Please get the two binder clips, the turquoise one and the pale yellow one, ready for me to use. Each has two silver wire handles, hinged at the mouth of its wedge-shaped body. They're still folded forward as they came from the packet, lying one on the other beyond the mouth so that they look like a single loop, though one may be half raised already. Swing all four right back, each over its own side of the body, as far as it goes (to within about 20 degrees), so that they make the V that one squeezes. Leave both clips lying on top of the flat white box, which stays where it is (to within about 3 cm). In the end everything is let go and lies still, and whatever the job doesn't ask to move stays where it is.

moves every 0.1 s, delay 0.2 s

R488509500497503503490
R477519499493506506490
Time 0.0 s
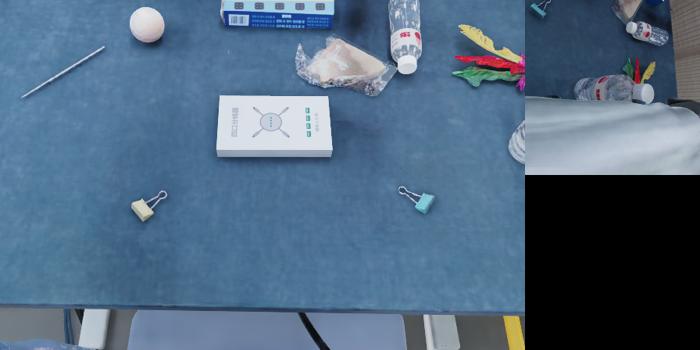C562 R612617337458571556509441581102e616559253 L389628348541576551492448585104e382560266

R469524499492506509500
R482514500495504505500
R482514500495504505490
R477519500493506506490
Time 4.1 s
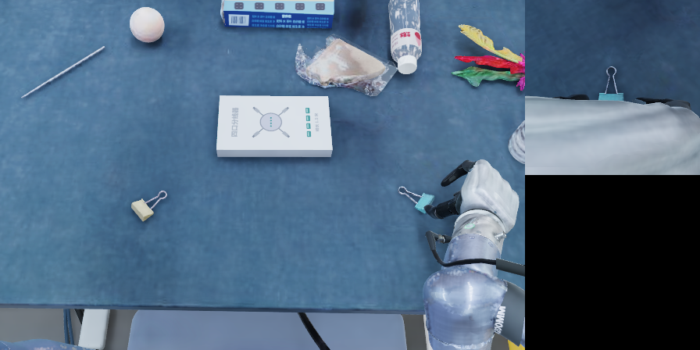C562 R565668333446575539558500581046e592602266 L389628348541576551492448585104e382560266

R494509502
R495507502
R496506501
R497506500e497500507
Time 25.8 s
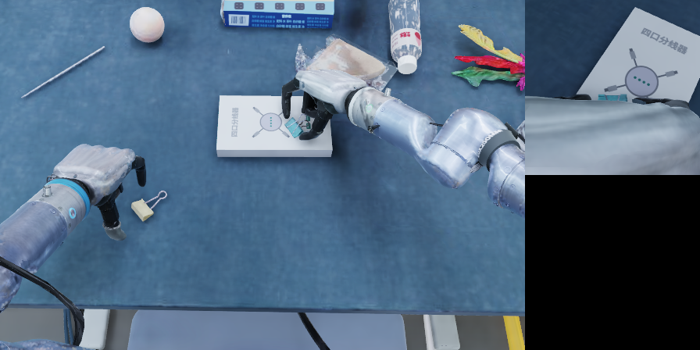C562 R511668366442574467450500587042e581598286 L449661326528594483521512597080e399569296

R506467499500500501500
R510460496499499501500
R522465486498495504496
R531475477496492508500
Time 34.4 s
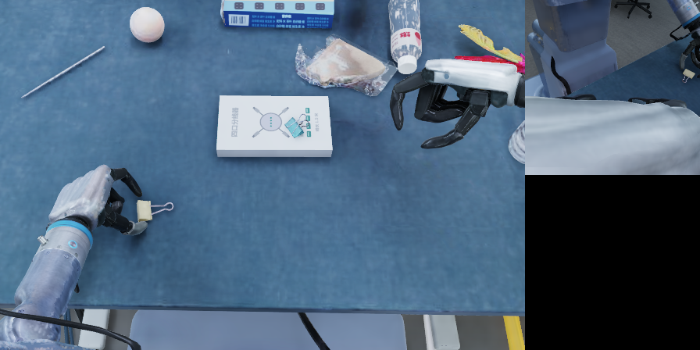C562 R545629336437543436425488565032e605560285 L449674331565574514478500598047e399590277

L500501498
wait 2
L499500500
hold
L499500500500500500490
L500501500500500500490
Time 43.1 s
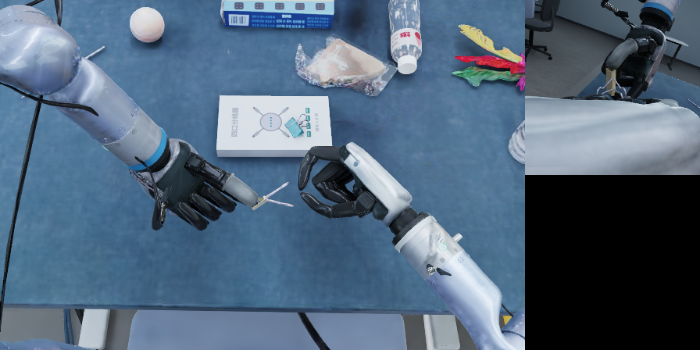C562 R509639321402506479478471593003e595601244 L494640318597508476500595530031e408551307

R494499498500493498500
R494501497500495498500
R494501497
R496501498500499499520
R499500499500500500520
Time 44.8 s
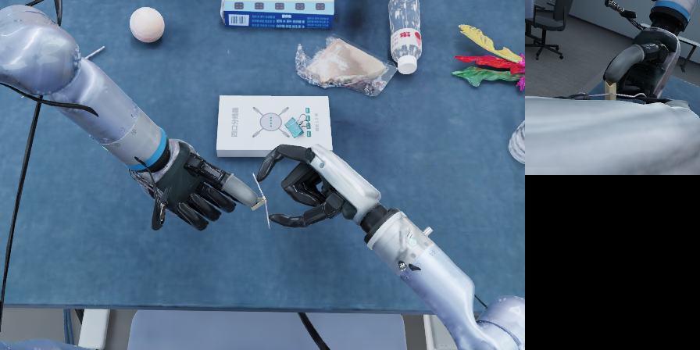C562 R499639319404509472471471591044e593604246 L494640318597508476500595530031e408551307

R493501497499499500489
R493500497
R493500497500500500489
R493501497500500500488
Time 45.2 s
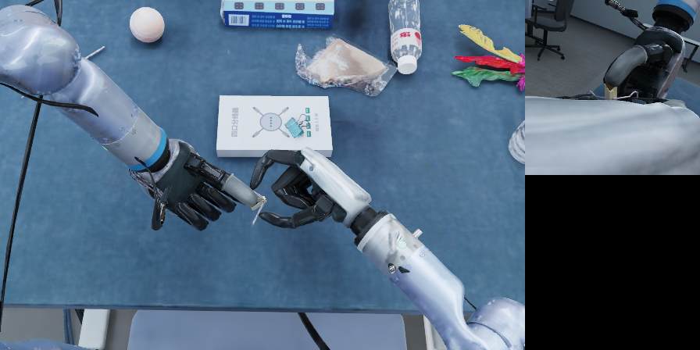C562 R496640318405509471470472591031e591605245 L494640318597508476500595530031e408551307

R494501498
R495500498500500500493
R495500498500500500492
R496499498 L502500499
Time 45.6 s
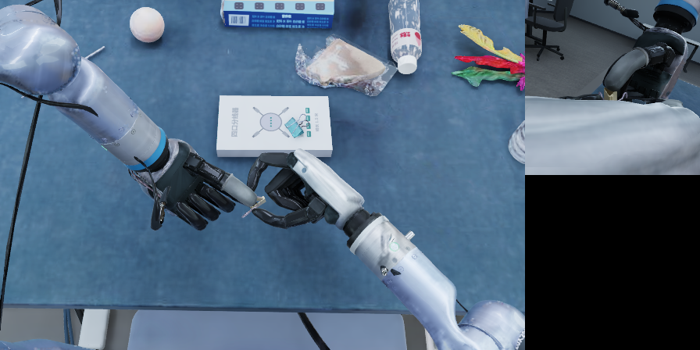C562 R494640318405509471470472591017e589606245 L494640318597508476499595530031e408551307

R497499498 L502499499
R497499498e501500504 L502499499
R497499499e501499505 L503499499
R498498499 L503499499
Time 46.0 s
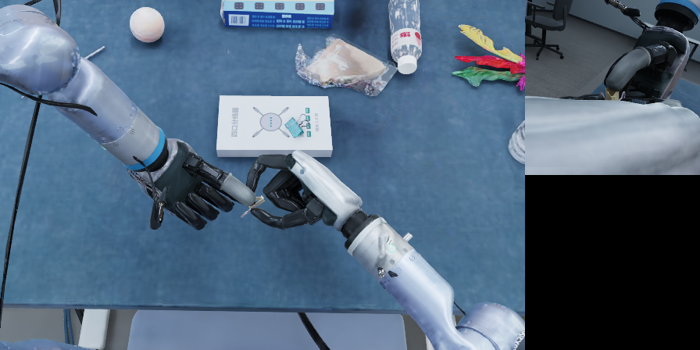C562 R494640317404509472470472591015e589607244 L494640318597509476499595530031e408551307

R498498498 L503499499
R498498498 L503499499
R498498498 L503499499
R498498498 L503498499
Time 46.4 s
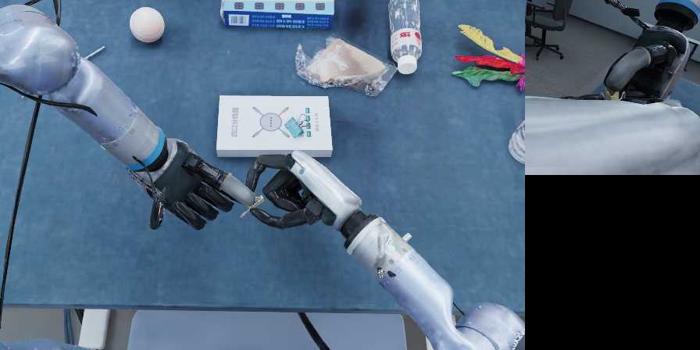C562 R494641318405509472470472591015e589607245 L493640318597509476499595530031e408551307

R498498498 L503498499
R498498498 L503498499
R498498498 L503498499
R498498498 L503498499
R498498498 L503498499
R498498498 L503498499
R500498499500499501531 L503498499
R502498500500499501531 L503498499
R510498503501499500517 L502499500
R519499505
R528499509
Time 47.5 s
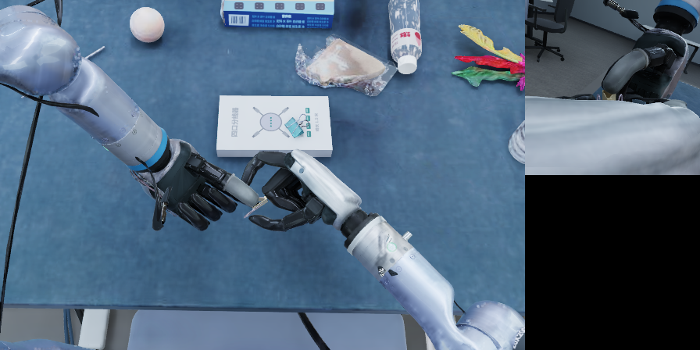C562 R494640318405508471470471591034e590606246 L495639317597507476500595530031e408551307

R533498511
R537496508 L499504508506503501490
R537493504 L499507515511507502490
R527496502 L500505513510506501490
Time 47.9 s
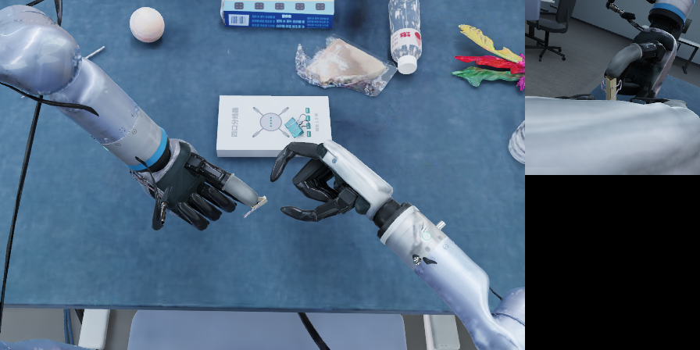C562 R505638321405508471470471591035e597600250 L494640318597508476500595531031e408551307

R527496501 L500505513510506501490
R531493500 L499507514512508502490
R527495501e511486496 L499506513510506502490
R512499500e504495495 L499507514511506502490
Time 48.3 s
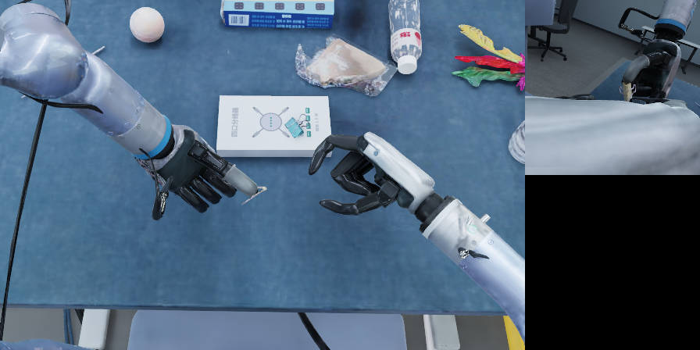C562 R518636321405508471470471591035e603593251 L494642324594514468502589545031e409551308

R503501500 L499508517514509502490
L500509520517511502490
L500509521516510502490
L499509520516510503490
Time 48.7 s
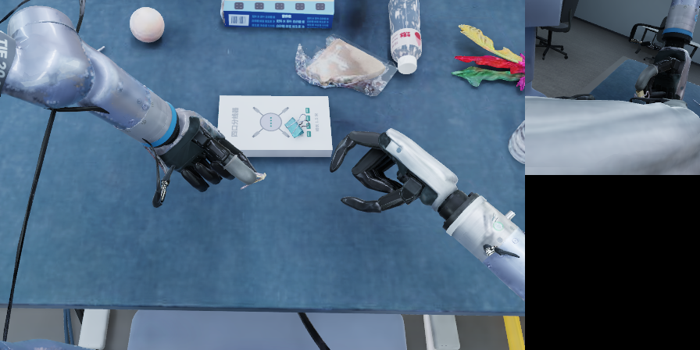C562 R522635322405509471469471591035e605591250 L494645332589524461506578563031e411553309

L499509520516510503490
L499510519516510502490
L498510520516509502490
L499509520516510502490
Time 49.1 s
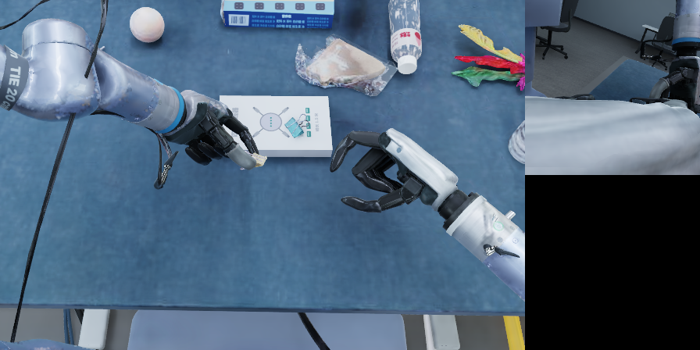C562 R522635322405509471469471591035e605590250 L494648339583535456513564576031e412556309

L500508520516510502490
L499508520516510502490
L499509520516509502490
L499509521516509502490
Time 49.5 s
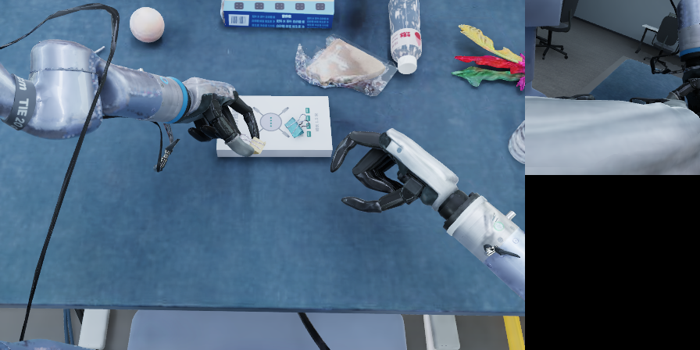C562 R522635321405509471469471591035e605590250 L494652347575548455523545586031e411564307

L500509520516510502490
L500509520516510502490
L500509519516509502490
L499509519515509502490
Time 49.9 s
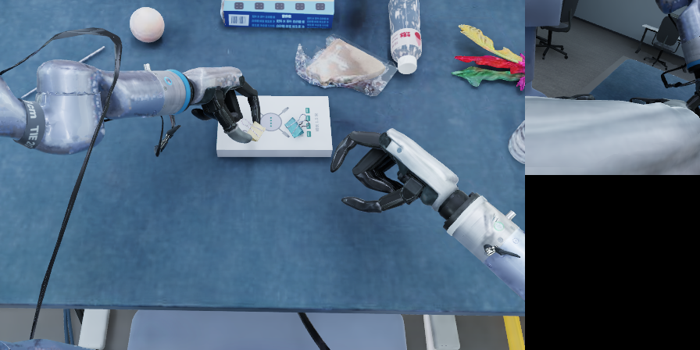C562 R522635321405509471469471591035e605590250 L493656356567561457535525590031e410573304

L499509519515509502490
L500510516513508501490
L501511512510506500490
L501508506506503500490
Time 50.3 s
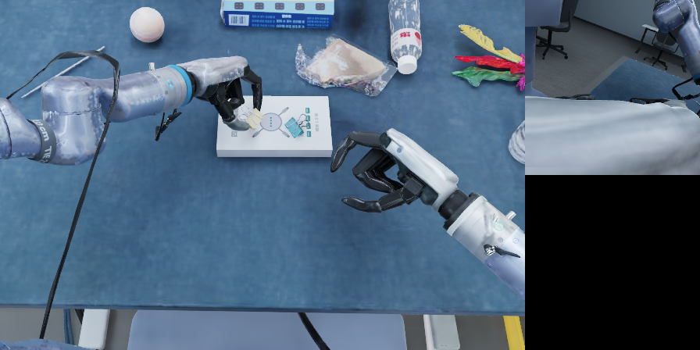C562 R522635321405509471469471591035e605590250 L493659364560572464546506589031e412584299

L501508501
L500509500
L499510500
L500508500
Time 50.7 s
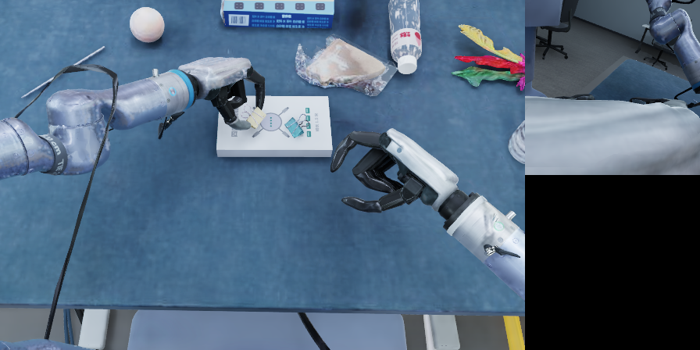C562 R522635321405509471469471591035e605590250 L493663367558574467550500587031e415591296

L500507499
L500507500
L500508500
L500507500
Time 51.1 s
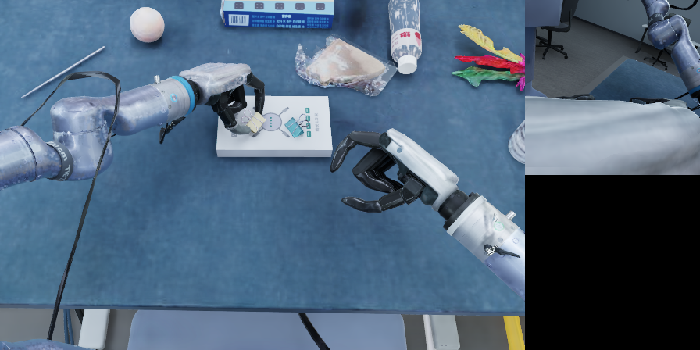C562 R522635321405509471469471591035e605590250 L493667367558574467549500587031e417593294

L500503499
hold
hold
hold
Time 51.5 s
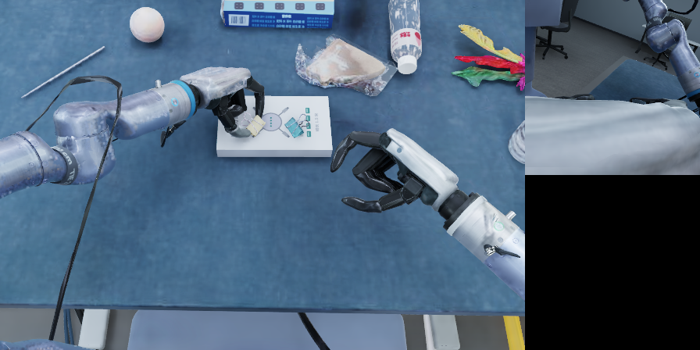C562 R522635321405509471469471591035e605590250 L493668367558574467549500587031e418595294

hold
L500499500500500500523
L500499500500500500523
L499498500500500500513
L500497500500500500505
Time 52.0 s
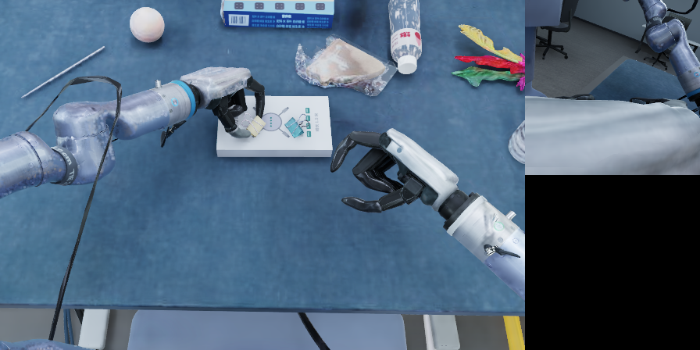C562 R522635321405509471469471591035e605590250 L493668367558574467550500587041e418594294

L500488500
L500479500
L494467498
L488460495
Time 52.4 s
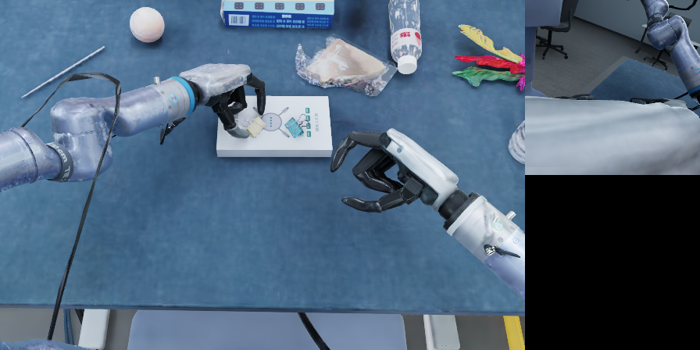C562 R522635321405509471469471591035e605590250 L493665367559574467549500587042e415592294

L478469490
L470482486
L470489486
L471488486
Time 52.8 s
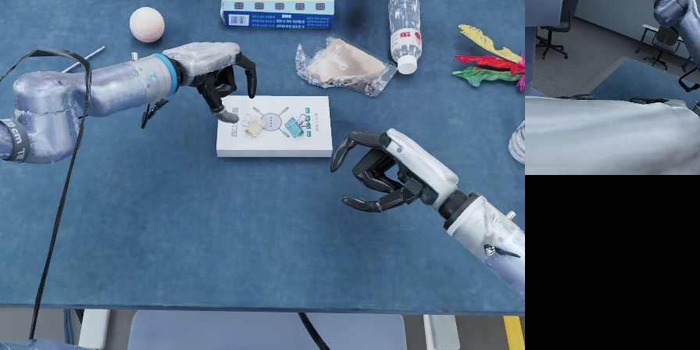C562 R522635321405509471469471591035e605590250 L488651364558574467550499587042e405581295

L473487484
L474489485
L484493491
L487494494
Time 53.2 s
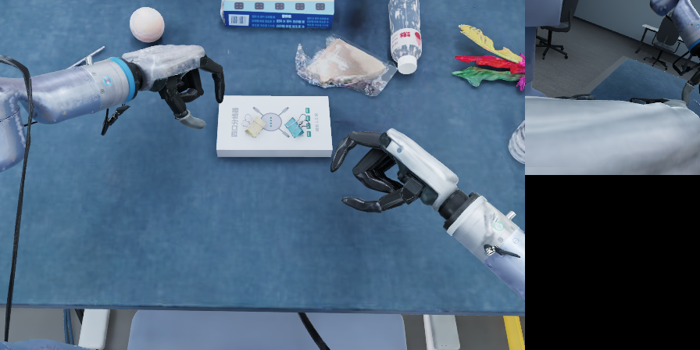C562 R522635321405509471469471591035e605590250 L476646357558574467550500587042e395575288

L489492493
L487493494
L490494495
L492495496
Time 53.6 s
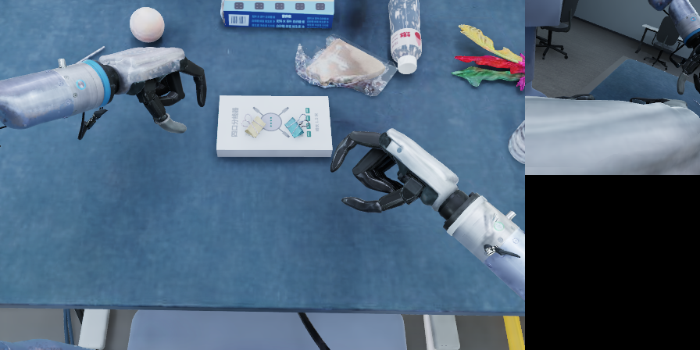C562 R522635321405509471469471591035e605590250 L471644355558574467550500587042e392572284

L494496496
L494496497
L494496497
L494496497
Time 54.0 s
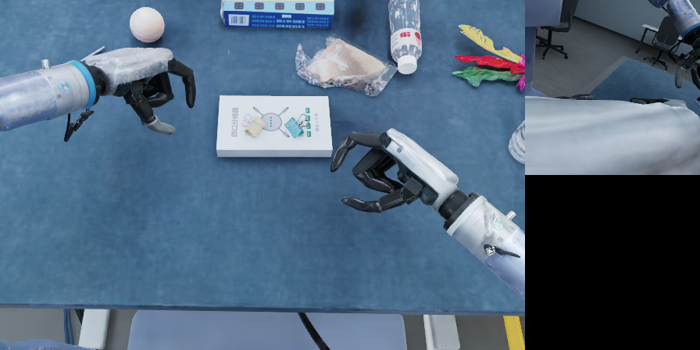C562 R522635321405509471469471591035e605590250 L468642353558574467550500587042e389569281

L496497497
L498498499
hold
hold
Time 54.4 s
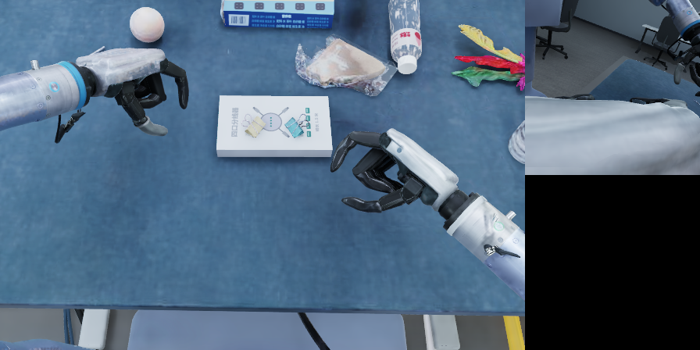C562 R522635321405509471469471591035e605590250 L466641352558574467549500587042e388568280

hold
hold
hold
hold
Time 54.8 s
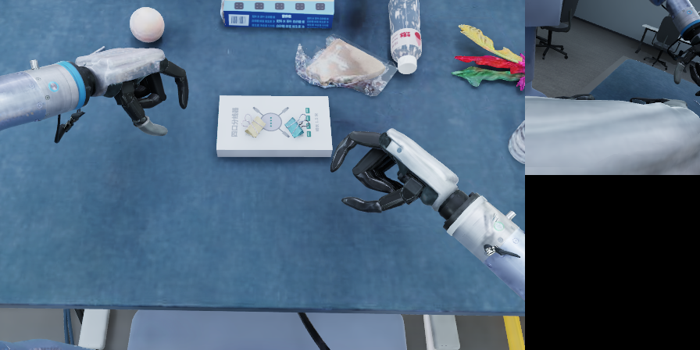C562 R522635321405509471469471591035e605590250 L466641352558574467550500587042e388568280

hold
hold
hold
hold
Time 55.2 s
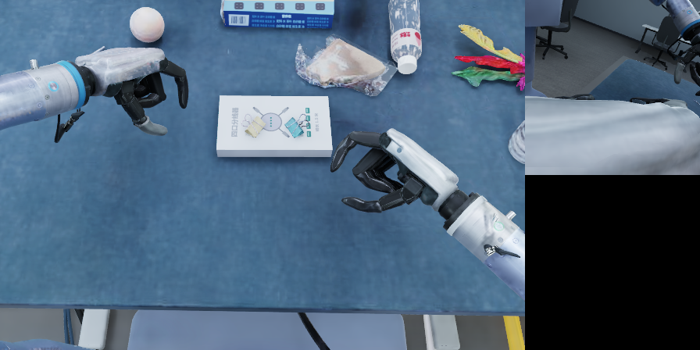C562 R522635321405509471469471591035e605590250 L466641352558574467550500587042e388568280

hold
hold
hold
hold
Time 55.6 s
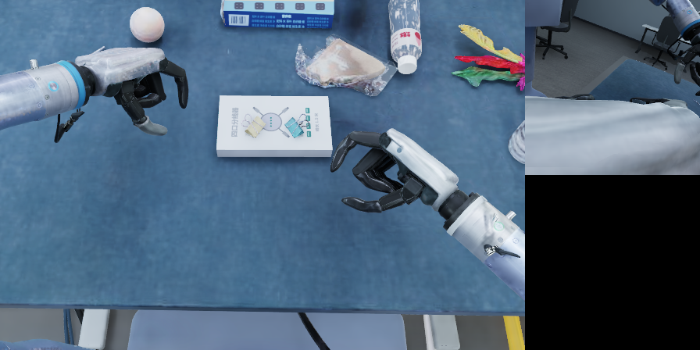C562 R522635321405509471469471591035e605590250 L466641352558574467550500587042e388568280

done
